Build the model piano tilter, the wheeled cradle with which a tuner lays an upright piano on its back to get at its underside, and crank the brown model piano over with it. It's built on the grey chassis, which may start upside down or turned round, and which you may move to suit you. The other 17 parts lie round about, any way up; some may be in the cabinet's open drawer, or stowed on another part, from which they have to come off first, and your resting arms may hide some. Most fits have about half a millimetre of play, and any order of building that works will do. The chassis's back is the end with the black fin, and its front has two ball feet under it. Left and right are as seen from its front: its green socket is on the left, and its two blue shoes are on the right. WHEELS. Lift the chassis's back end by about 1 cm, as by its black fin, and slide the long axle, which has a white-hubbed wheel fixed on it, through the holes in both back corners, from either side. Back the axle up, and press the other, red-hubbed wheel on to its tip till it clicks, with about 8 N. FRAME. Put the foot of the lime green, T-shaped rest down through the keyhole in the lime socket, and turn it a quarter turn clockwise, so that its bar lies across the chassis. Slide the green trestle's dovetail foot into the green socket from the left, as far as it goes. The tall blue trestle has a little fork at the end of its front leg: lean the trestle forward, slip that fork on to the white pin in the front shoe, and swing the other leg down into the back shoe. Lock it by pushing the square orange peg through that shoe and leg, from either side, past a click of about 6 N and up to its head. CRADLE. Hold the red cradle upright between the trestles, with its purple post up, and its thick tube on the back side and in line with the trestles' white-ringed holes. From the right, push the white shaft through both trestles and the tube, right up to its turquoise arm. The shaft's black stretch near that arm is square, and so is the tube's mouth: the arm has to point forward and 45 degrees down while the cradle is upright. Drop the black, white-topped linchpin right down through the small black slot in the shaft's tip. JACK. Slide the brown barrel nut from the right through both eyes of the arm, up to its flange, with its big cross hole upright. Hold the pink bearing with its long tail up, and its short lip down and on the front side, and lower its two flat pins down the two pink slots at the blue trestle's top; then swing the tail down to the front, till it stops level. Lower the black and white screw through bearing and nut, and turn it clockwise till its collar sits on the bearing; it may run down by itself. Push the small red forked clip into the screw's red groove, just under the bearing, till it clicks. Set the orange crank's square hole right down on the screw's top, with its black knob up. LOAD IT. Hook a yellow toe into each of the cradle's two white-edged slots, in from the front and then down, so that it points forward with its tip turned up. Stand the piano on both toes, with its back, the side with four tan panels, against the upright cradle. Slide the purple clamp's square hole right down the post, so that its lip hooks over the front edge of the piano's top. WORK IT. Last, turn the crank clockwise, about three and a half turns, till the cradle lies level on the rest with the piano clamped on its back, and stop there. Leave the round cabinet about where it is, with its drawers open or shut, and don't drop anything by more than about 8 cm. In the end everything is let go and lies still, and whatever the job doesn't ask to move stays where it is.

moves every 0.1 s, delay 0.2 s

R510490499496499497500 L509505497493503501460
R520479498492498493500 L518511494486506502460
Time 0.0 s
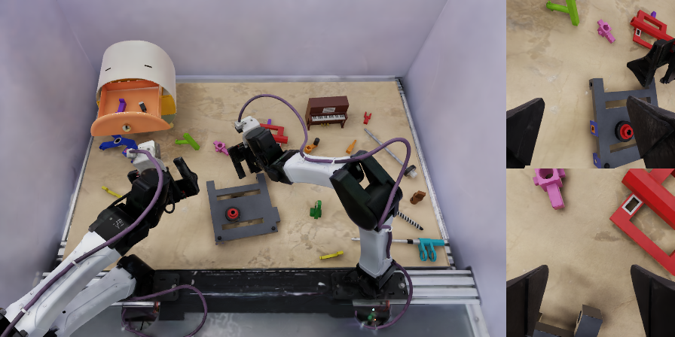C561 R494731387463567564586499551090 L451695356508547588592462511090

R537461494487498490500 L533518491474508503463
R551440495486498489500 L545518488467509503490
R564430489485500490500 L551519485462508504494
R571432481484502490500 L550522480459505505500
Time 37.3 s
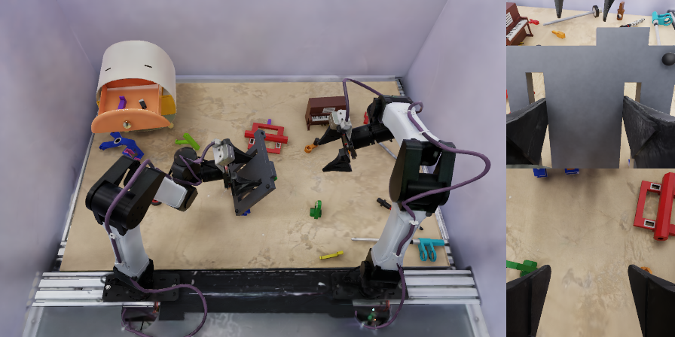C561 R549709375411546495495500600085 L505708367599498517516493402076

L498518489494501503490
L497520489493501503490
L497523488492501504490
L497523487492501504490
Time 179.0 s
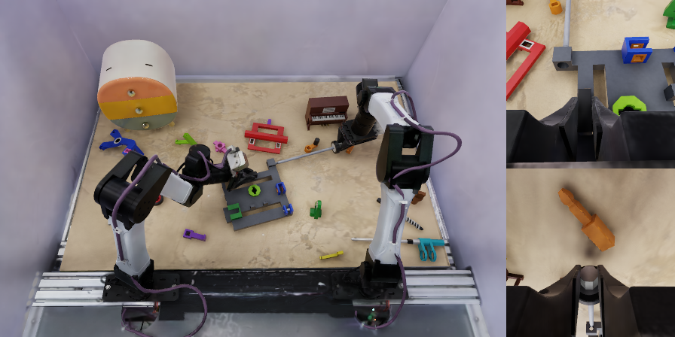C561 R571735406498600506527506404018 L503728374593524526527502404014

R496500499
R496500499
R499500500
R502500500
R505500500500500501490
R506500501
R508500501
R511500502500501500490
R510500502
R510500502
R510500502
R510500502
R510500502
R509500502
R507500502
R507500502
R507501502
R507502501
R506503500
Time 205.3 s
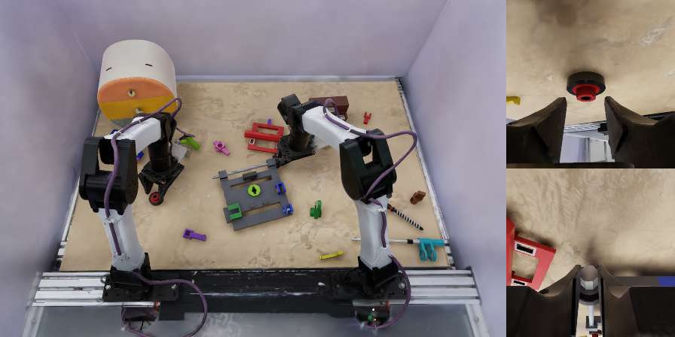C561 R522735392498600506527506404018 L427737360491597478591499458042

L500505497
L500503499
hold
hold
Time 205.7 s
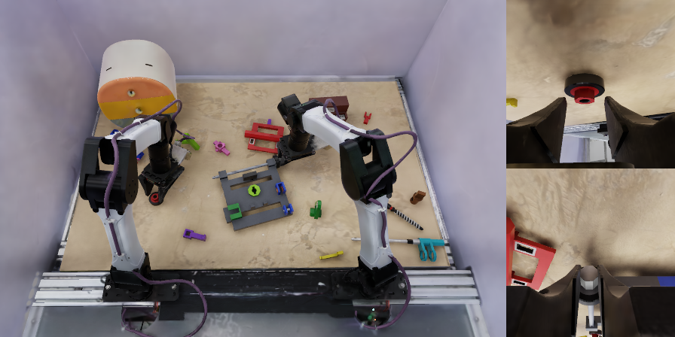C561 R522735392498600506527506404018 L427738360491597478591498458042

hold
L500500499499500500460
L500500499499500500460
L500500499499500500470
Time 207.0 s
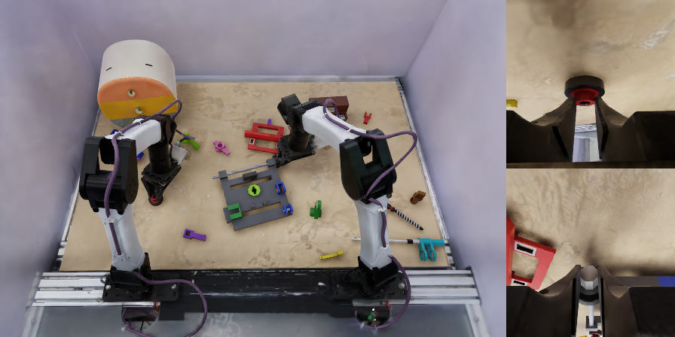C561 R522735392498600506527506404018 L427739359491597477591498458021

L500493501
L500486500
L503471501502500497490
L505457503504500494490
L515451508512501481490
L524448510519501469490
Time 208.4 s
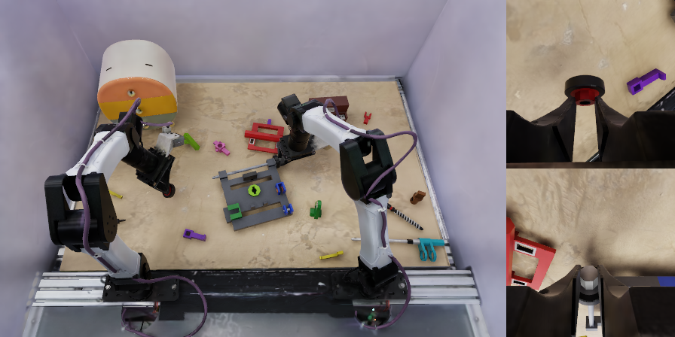C561 R522735392498600506527506404018 L440723360549587508575462445021

L540493533553523467490
L539494533555524469490
L536494533554523472490
L535495530550523475490
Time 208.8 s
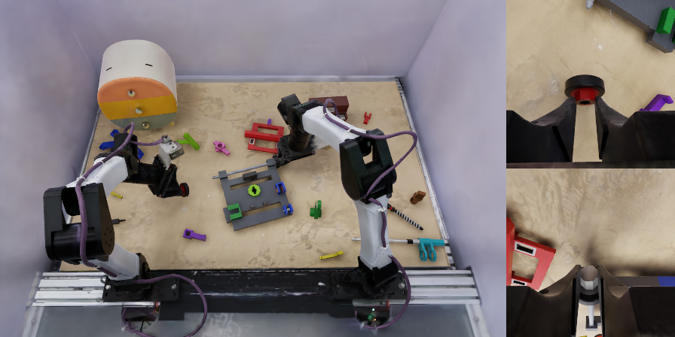C561 R522735392498600506527506404018 L451728362577558525551467421021

L531493527542519480490
L529489525536516485490
L524489520528511491490
L522491515520507494490
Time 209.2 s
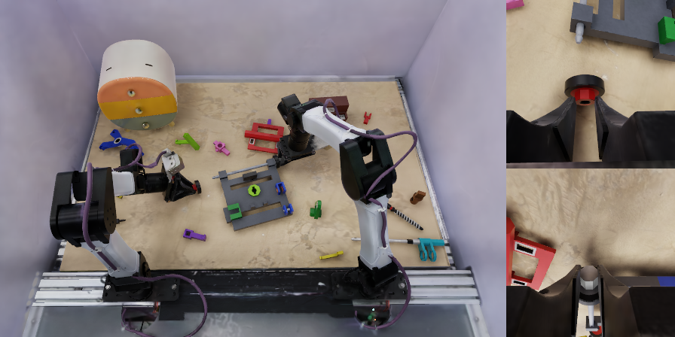C561 R522735392498600506527506404018 L457733366590535527535483408021

L517490509514505496490
L512490505509503497490
L509490503506502498490
L507490501505502498490
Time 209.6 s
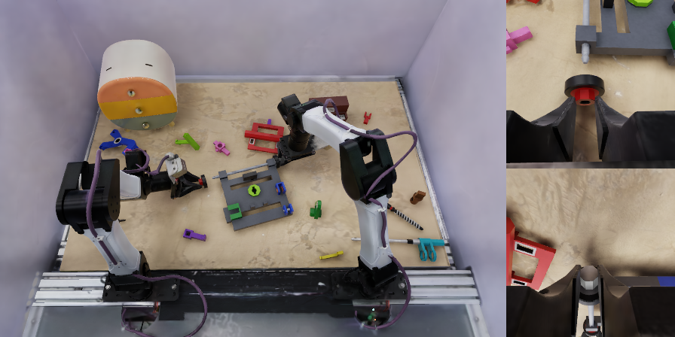C561 R522735392498600506527506404018 L461734370593526527529496404021

L507490501504502498490
L507491500504503499490
L507491500504502499490
L505492500503502499490
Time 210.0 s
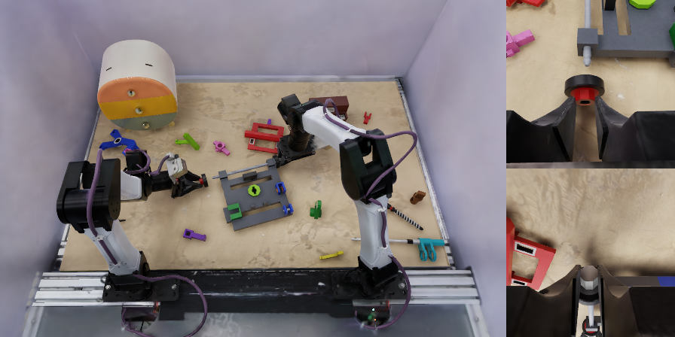C561 R522735392498600506527506404018 L462733371593525527529498404021

L502493501503501499490
L500493502
L500494502
L500495501
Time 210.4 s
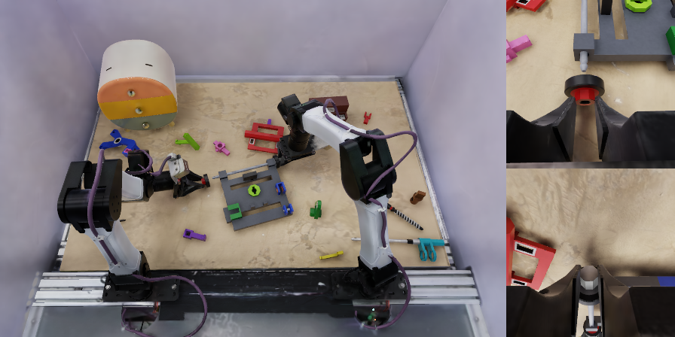C561 R522735392498600506527506404018 L463733370593524526528499404021

L500497500
hold
hold
hold
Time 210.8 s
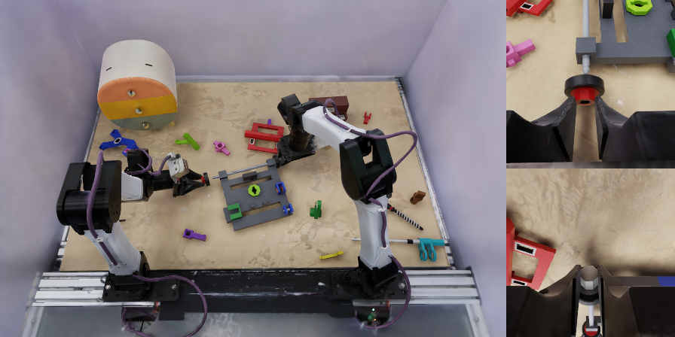C561 R522735392498600506527506404018 L463731371593524527527501404021

hold
hold
L503500501501501500490
L506500501
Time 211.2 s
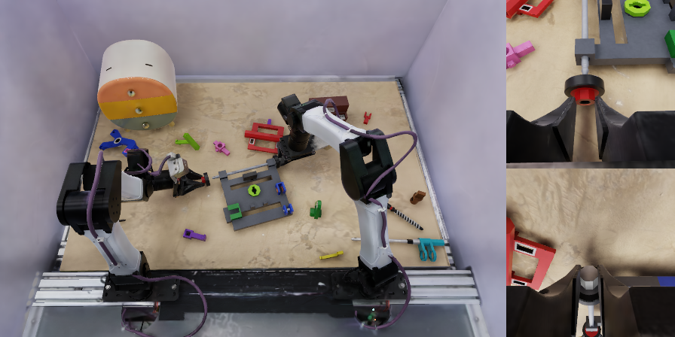C561 R522735392498600506527506404018 L463731371594523526527501404021

L508500502502502499490
L508500502502502499490
L505501502
L503503501
L502505500
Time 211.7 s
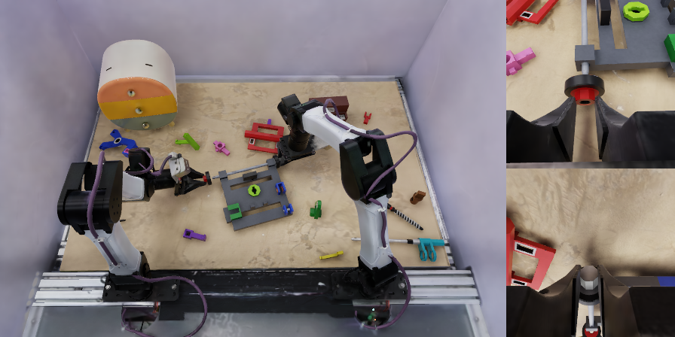C561 R522735392498600506527506404018 L465730371594522525525503403021

L502505500
L502505500
L502505499
L501505499
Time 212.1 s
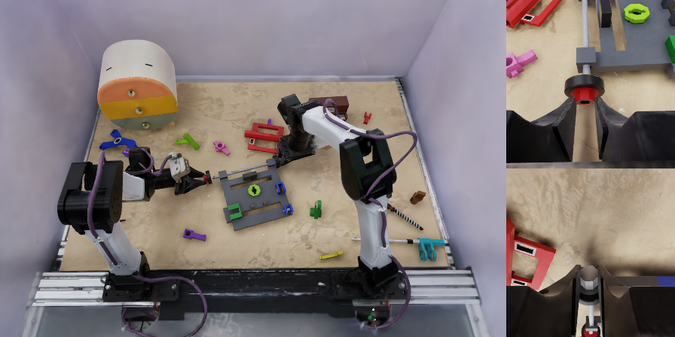C561 R522735392498600506527506404018 L465730371594521525525504403021

L500502500
hold
hold
hold
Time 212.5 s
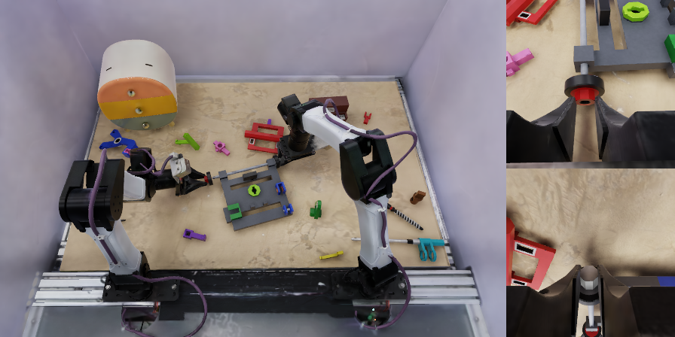C561 R522735392498600506527506404018 L466731371594522525525502403021

L501500501
L502500501500499501490
L502500501
L502501501
L501501502
L502501502501499502490
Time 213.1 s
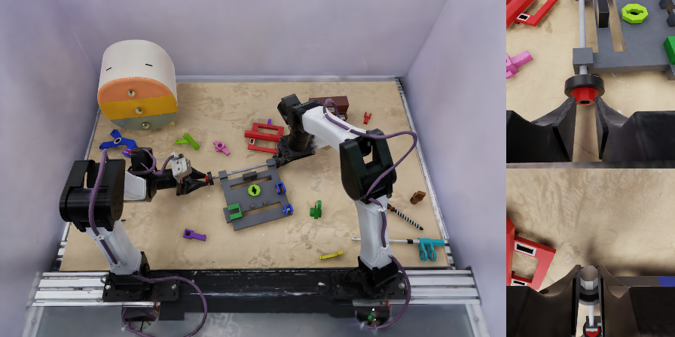C561 R522735392498600506527506404018 L466731371595521524525502403021

L502501502
L501501501
hold
hold
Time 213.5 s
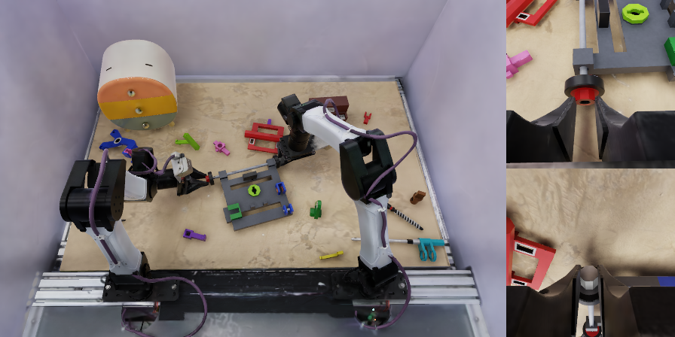C561 R522735392498600506527506404018 L467731371594522525525502403021

hold
L503500502
L505500503
L505500503
L503500502
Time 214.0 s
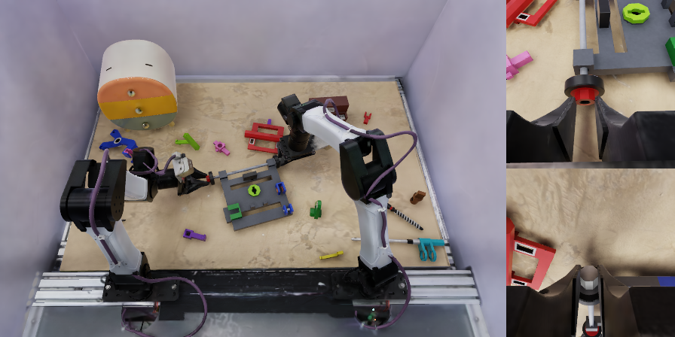C561 R522735392498600506527506404018 L467731372594523525525503403021

hold
hold
hold
R494499499499499502490 L501500500
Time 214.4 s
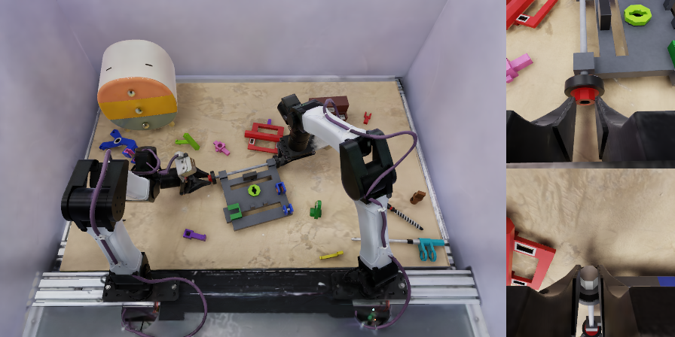C561 R522735392498600506527506404018 L468731372594523525525503403021

R488498497499498505490 L502499500
R482497496499498507490 L506497500502502499490
R477496494498497509490 L509495500503503499490
R472494492498496511490 L512492500504505498490
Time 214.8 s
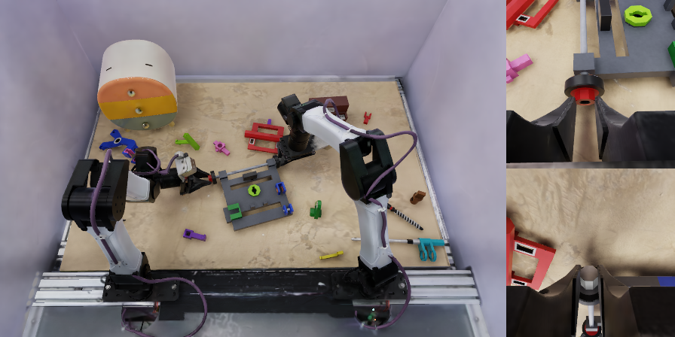C561 R522735392498600506527506404018 L469731372594523525525503403021

R466493490497495513490 L514490499504506497490
R462492489497494515490 L515489499505506497490
R459491488497494516490 L516488499505507497490
R457491487497494516490 L514487499504507496490
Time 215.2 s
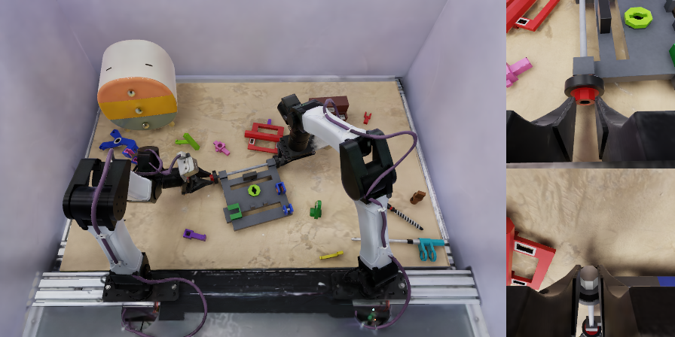C561 R522735392497600506527506404018 L470731372594523525524504403021

R458491487496494516490 L512487499505506496490
R456490486496494517490 L514486499505507496490
R453489484496493518490 L515485499506508496490
R450489484496493519490 L516484499507508496490
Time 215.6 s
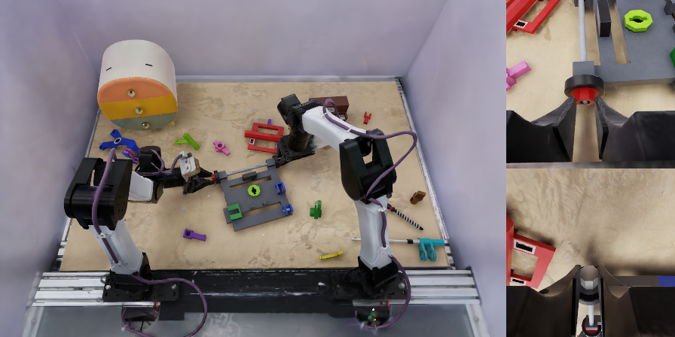C561 R521735392497600506528507404018 L471731372594523525524504403021

R448488482495492520490 L518483499508509496490
R448488482495492520490 L518483499508509496490
R449488482495493520490 L518484499508509496490
R449488482495493520490 L517484499508509496490
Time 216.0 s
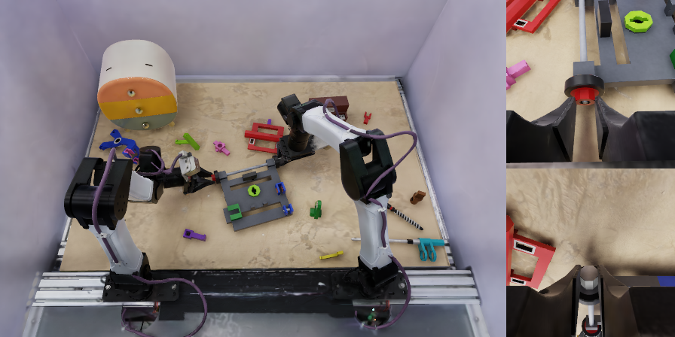C561 R521735392497600506528507404018 L471731372594523525525503403021

R448488482495492520490 L517483499508509496490
R448488482495492520490 L517483498508509496490
R448488483495492520490 L517483498508509496490
R448488483495492520490 L517483498508509496490
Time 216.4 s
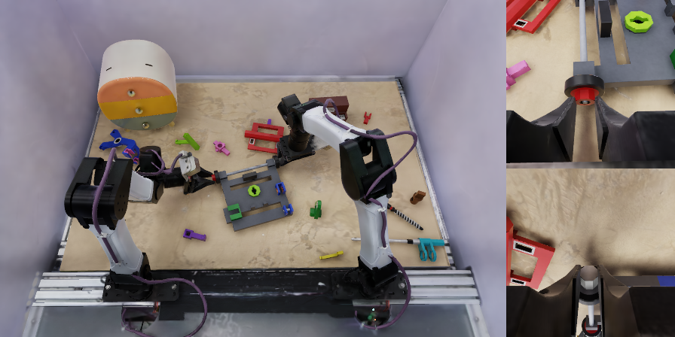C561 R522735392497600506527506404018 L471731372594523525525502403021

R448488482495492520490 L517483498509509496490
R458492486496494517490 L513488499508507497490
R466496490497495514490 L509492500507506498490
R467496490497495514490 L509493500507506498490
R472499492498496512490 L506495500506505498490
R477501494498496510490 L504498500505504498490
R480502495498497509490 L503499499504504499490
R481501495498497509490 L503498499504503499490
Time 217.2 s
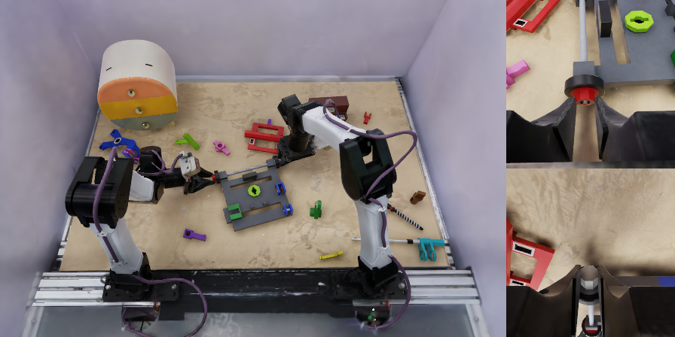C561 R522736392497600506527506404018 L471732372594522525525503403021

R484501496499497508490 L501498499504503499490
R486502497499497507490 L501500499503502499490
R489503498499498506490 L500500499503502499490
R491503499499498505490 L499501499
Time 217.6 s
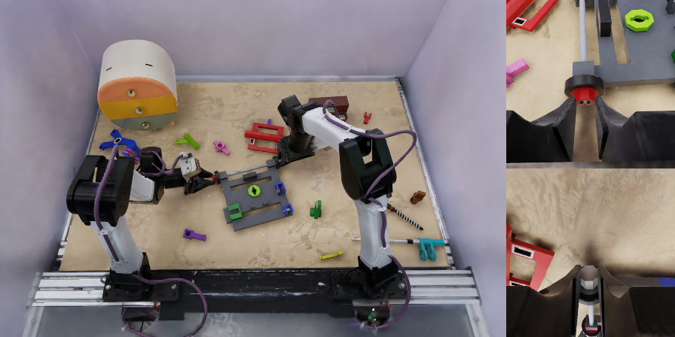C561 R522737392497600506527507404018 L471733373594522525525503403021

R494504500499498504490 L498502499501501500490
R494504500499498504490 L497501499
R494503500499498504490 L498500498
R494503500499498504490 L498500498
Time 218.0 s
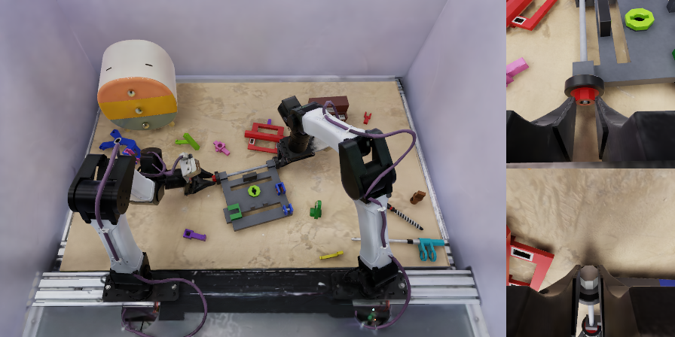C561 R522737392497600506527507404018 L471733373594522525525503403021

R494502500499498504490 L499500498
R494502500499498504490 L499500498
R494502500499498504490 L499500498
R494502500499498504490 L499500498
R494502499500499504490 L499500498
R495501499500499503490 L499499498
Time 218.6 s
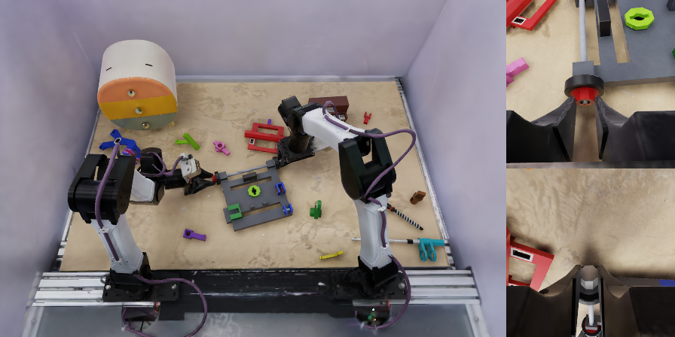C561 R522737392496600506527507404018 L471733373594522525524504403021

R496500499 L500499498
R496500498 L500498498
R497500498 L500498499
R497500498 L500498499
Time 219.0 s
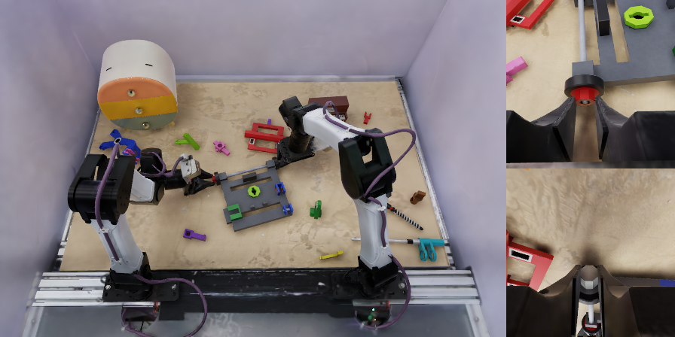C561 R521738392494600505528506404018 L471734372594523524524505403021

R497500499
R498500499
R498500499
R498500499
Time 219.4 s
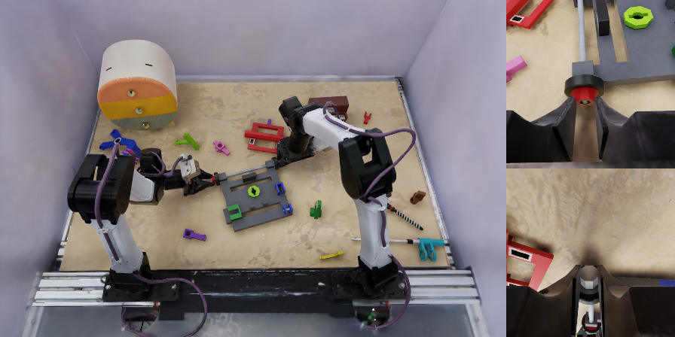C561 R521738392494600505528507404018 L471734372594523524524504403021

R498500499
R498500499
R498500499
R498500499
R498500499
R500499499 L501499500500500500514
R501499499 L500500500500500500509
R501499499500500500514 L500500500501500500508
R501499499500500500512 L498502503
R501499499500500500512 L498503505501497502500
R504498500 L497503505500497502500
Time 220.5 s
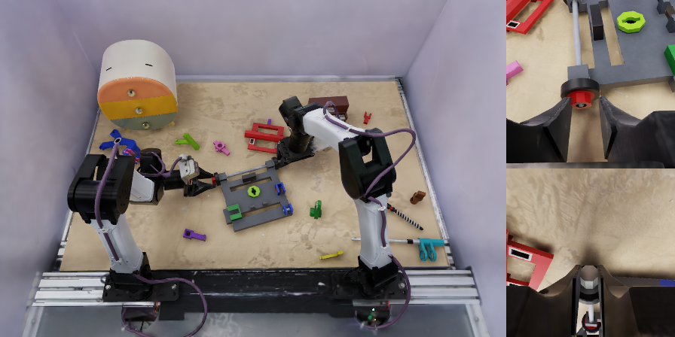C561 R521738392492600505528507404023 L472733371596520521521503402030

R505498499 L497504505500497502500
R505498499 L497504505500496503500
R505498499 L497504505500496503500
R504498499 L497504505500497503500
R504498499 L497504505500497502500
R504498499 L498503504500497502500
R504498500 L498503504500497502500
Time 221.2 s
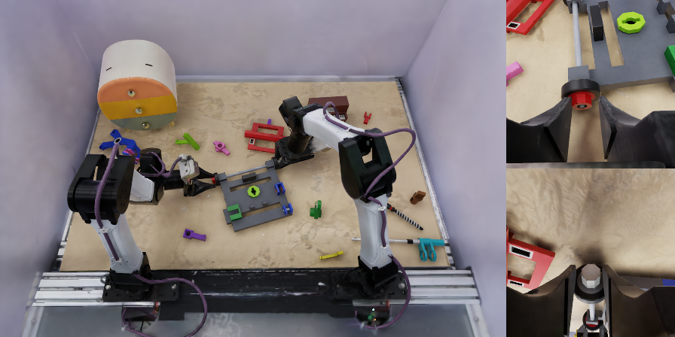C561 R520738392491599505529508404029 L472733371596520522521504402029

R504498501 L499502503
R503498503
R502498504
R501498504
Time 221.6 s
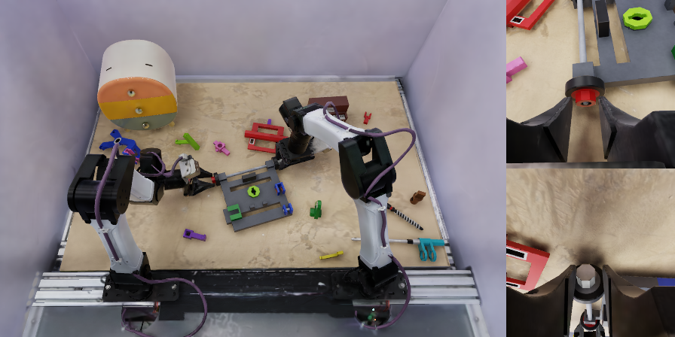C561 R520738391492600503529506404030 L471734372594522524524504403029

R501498504 L501500498
R501498504 L501500498
R501498504
R501498504 L500500498
